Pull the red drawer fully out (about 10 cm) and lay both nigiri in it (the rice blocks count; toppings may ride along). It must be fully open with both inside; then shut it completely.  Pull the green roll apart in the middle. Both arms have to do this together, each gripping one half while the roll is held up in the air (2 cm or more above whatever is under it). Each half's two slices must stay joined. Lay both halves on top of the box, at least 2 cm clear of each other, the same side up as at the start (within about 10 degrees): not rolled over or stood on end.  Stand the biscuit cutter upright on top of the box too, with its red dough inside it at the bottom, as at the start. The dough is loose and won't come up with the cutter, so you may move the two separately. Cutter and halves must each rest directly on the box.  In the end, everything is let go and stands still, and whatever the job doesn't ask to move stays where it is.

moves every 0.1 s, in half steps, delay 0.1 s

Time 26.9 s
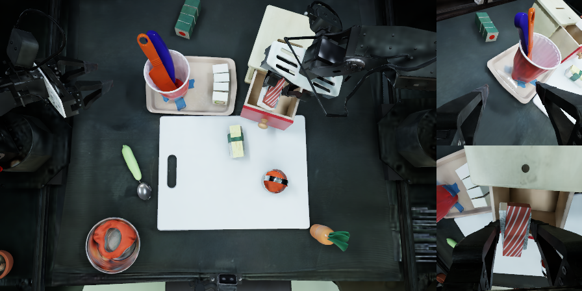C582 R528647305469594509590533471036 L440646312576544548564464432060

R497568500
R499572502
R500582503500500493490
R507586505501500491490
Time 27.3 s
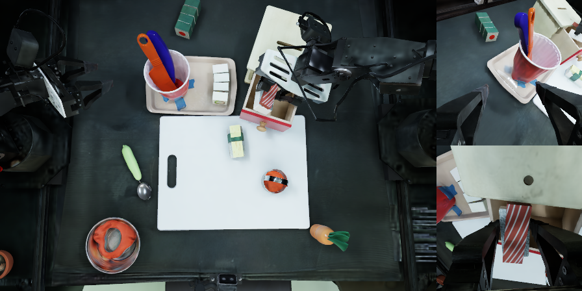C582 R526655306465593509589536471036 L440646312576544548564464432060

R510584507501498491490
R497556500
R490540500
R494524501
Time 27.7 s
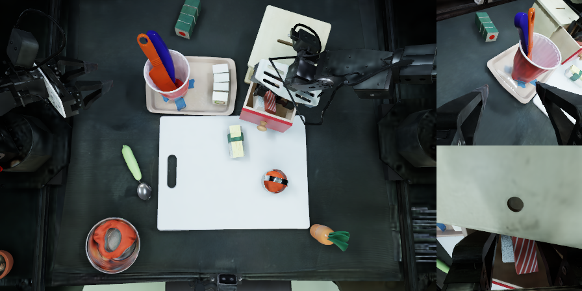C582 R526668307469595510590533471036 L440646312576544548564464432060

R497514498
R498512499
R498512496
R498512499
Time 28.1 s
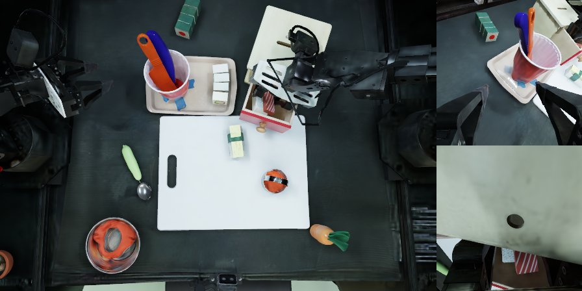C582 R526668307469595510590533471036 L440646312576544548564464432060

R498510499
R498510499
R497510498
R498512496
R498510496
R498510499
R498512499
R498512499
R498510496
R498510496498498499514
R500512497500498497507
R500510497
R500508497
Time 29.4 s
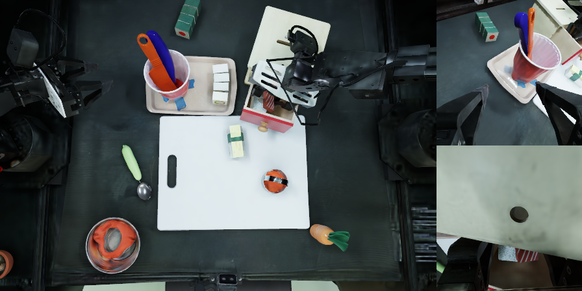C582 R525669307469594510590533471042 L440646312576544548564464432060

R501506498
R502506497
R498492499
R493476500
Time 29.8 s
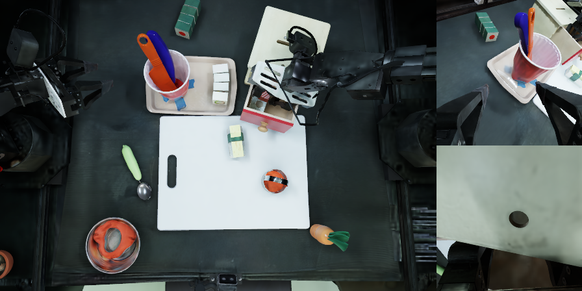C582 R526670307470595510590532471041 L440646312576544548564464432060

R496450499
R497428500
R499402494501498506514
R499386492499498504514
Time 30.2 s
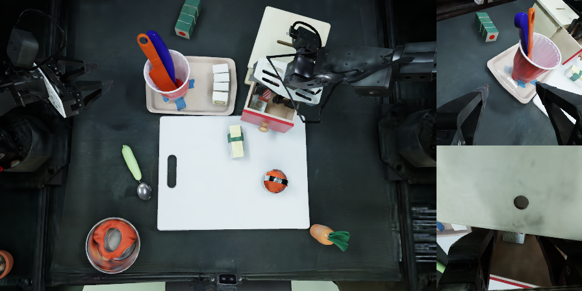C582 R527661307472596509591529471047 L440646312576544548564464432060

R488390469500490497509
R476400448500480493500
R459430419499468484500
R448454404498460479500
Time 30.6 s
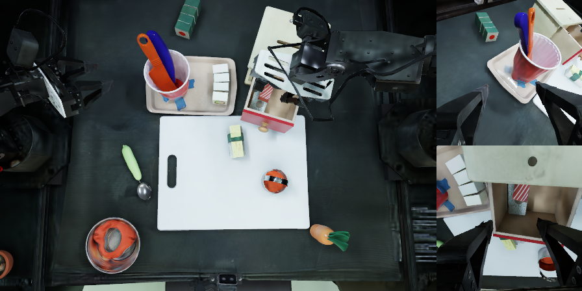C582 R526648301476597506594524477055 L440646312576544548564464432060

R445494402499458474500
R445518404499458474500
R454530420498464479500
R462530436497470483500
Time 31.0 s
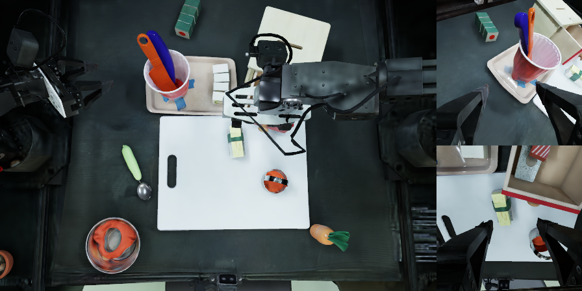C582 R516649284494600501600506503055 L440646312576544548564464432060

R470520456498478489500
R476510468499486494500
R482498480500492500500
R489492487
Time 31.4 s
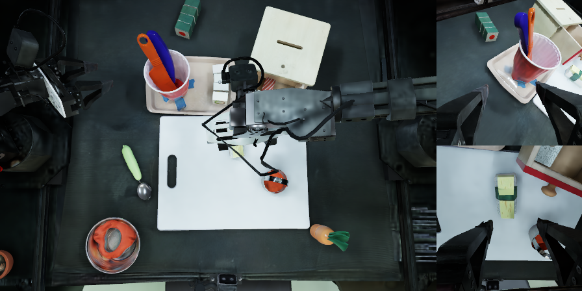C582 R513654279501600500599499512055 L440646312576544548564464432060

R491488491
R493488493
R493486493
R493486493
R495488494
R497490498
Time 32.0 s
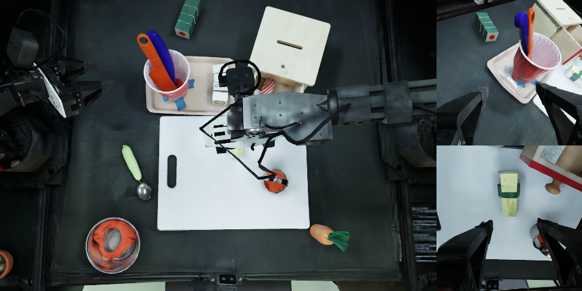C582 R512654278500600500599500513055 L440646312576544548564464432060

R498492499
R497492500
R497492500
R500494500
hold
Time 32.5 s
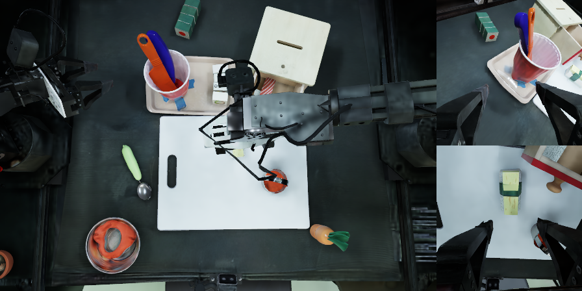C582 R512653278499600500599501514055 L440646312576544548564464432060

hold
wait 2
R503510500
R506520499
R507544497
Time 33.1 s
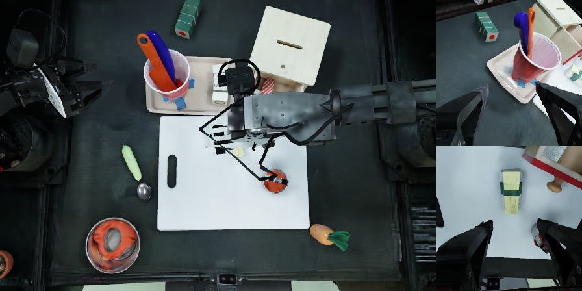C582 R511653278498600500599502514055 L440646312576544548564464432060

R507564497
R507584497
R508598499499498494500
R510590500499498494500
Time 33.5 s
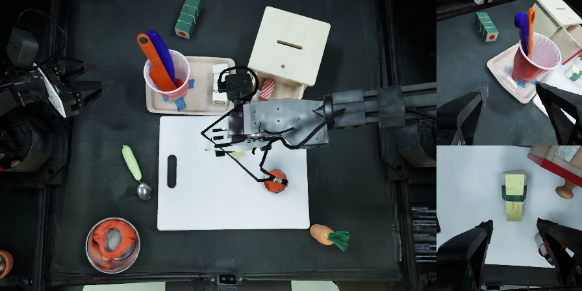C582 R511663277497600500599503514055 L440646312576544548564464432060

R512578501
R508560499500502493500
R504546501500500493500
R504532501
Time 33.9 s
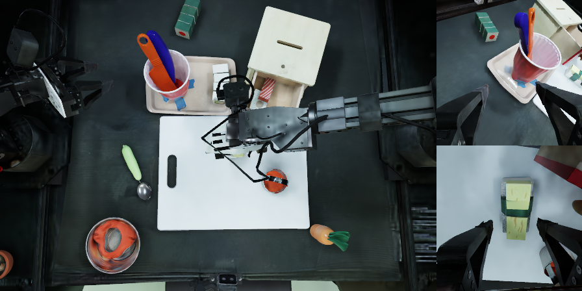C582 R511671277498600499599502515055 L440646312576544548564464432060

R504520501
R502514501
R502512501
R502512501500502500464
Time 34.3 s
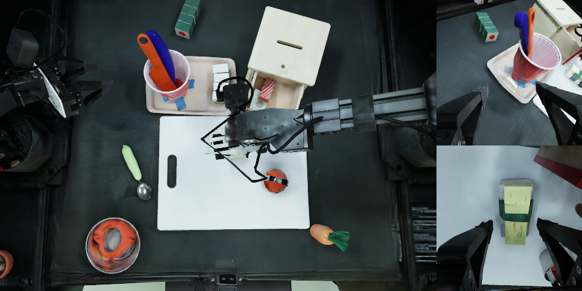C582 R511672277499600499599501515055 L440646312576544548564464432060

R502512501500502500464
R504512501500502497477
R506510499500502497484
R504510501500500497484
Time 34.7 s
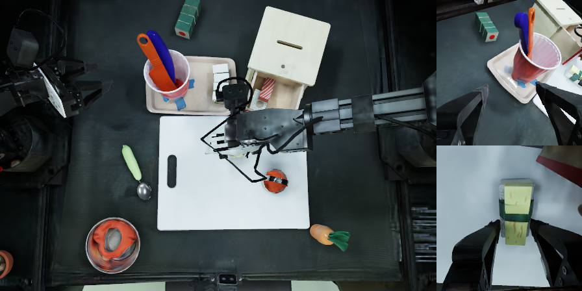C582 R511673277498600499599502515036 L440646312576544548564464432060

R504510501500500497484
R501496498
R496482499
R497452500501504496490
R496424499500506497490
R498390503499516492490
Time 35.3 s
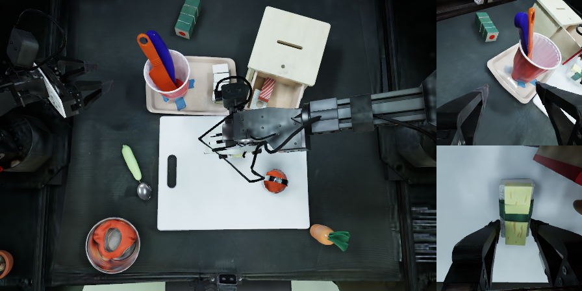C582 R511669277503600499599497514036 L440646312576544548564464432060

R498366503498524489490
R519376526499534484490
R541396549500538480490
R562426581500540480490
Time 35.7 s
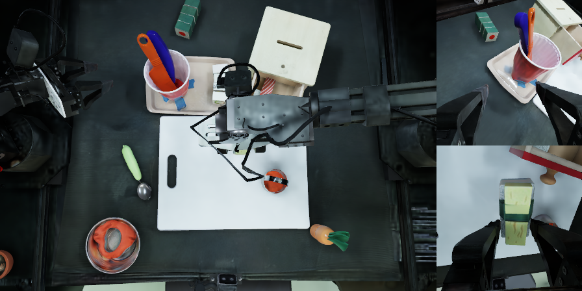C582 R514653277513599498599487500036 L440646312576544548564464432060

R577450599498540479490
R576466596498536482490
R574478585498532482490
R554482558499524487490
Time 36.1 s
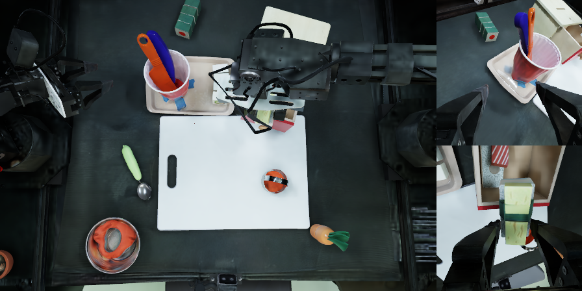C582 R527645294526596492594473478036 L440646312576544548564464432060

R541486539500516490490
R523488519501510496490
R515490510501506498490
R510490507
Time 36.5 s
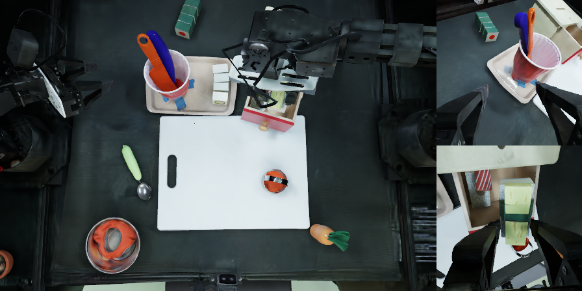C582 R531644298529595490591469473036 L440646312576544548564464432060

R508492506
R508492506
R508492506
R505492506
R505496503
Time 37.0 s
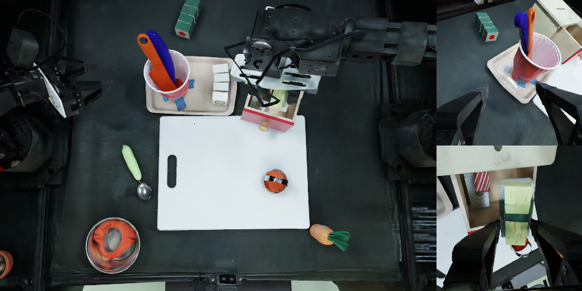C582 R531644299529595490591469472036 L440646312576544548564464432060

hold
hold
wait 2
R503504500500498500490
R506508499500494500490
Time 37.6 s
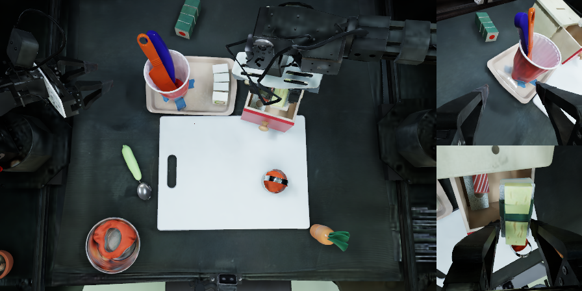C582 R532643299529595490591469471036 L440646312576544548564464432060

R506520499500492500490
R506530499499492502490
R504536498499494502490
R502540497
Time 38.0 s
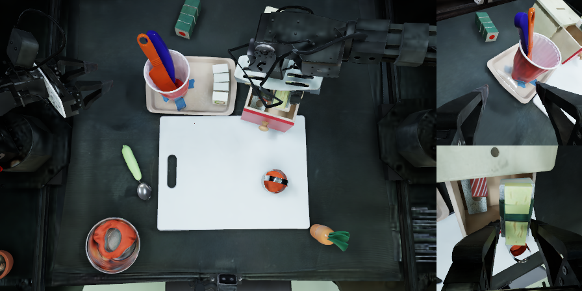C582 R533647299529595491591469473036 L440646312576544548564464432060

R502534497
R501528496
R496518495
R492514494
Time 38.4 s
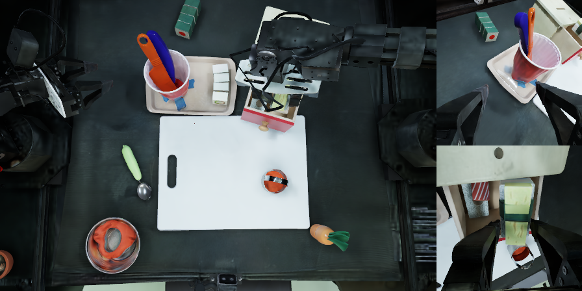C582 R534651299528596491592471473036 L440646312576544548564464432060

R491512489
R490510483
R490508483
R488508482
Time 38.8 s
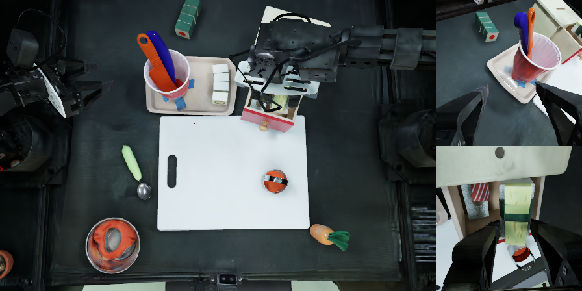C582 R533651298528595491592470473036 L440646312576544548564464432060

R490506486
R491506489
R491506491
R491506491
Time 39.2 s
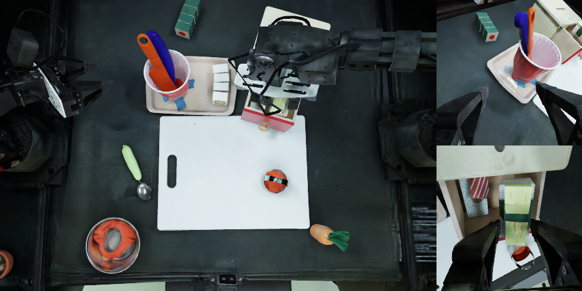C582 R533652298529595491592470474036 L440646312576544548564464432060

R490506490
R493504493
R496502495
R497500498
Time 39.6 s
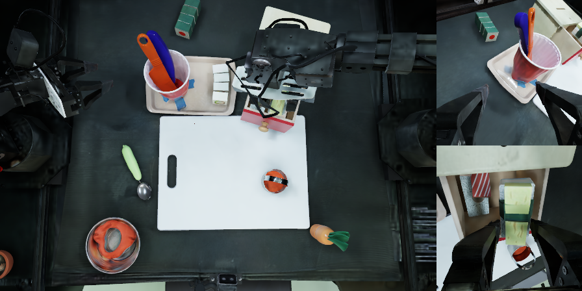C582 R533652297529595491592470475036 L440646312576544548564464432060

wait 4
R499500502
R502500504
R503502510
R505502513
R507502515
R507502517
R507502515
R508502513
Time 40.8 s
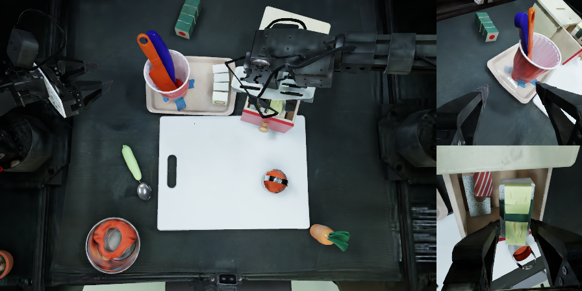C582 R532652297528595491592470475036 L440646312576544548564464432060

R512506511
R513512509
R516526509
R516536509
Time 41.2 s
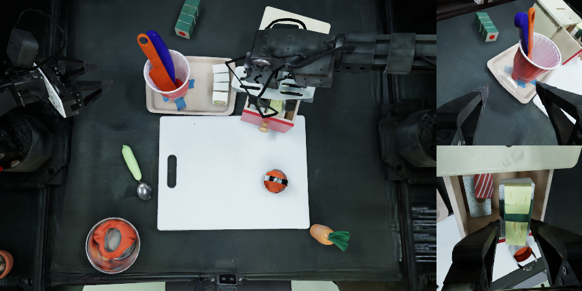C582 R532654297528596491592471475036 L440646312576544548564464432060

R517546507
R520556507
R522560503
R523556499
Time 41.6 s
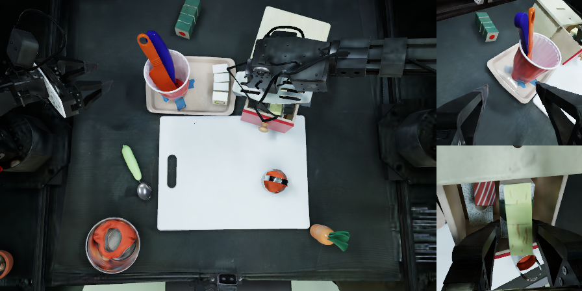C582 R533661297527596491593471475036 L440646312576544548564464432060

R514544500
R510532500
R510520500
R512512501
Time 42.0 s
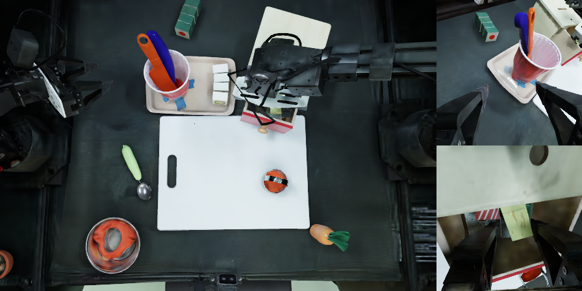C582 R533667297527596491592471475036 L440646312576544548564464432060

R513508499
R513508499
R513508499
R513508499
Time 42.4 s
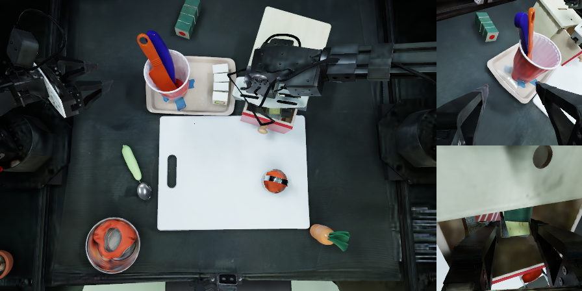C582 R533667297527596491592471475036 L440646312576544548564464432060

R512506501
R506502502
hold
hold
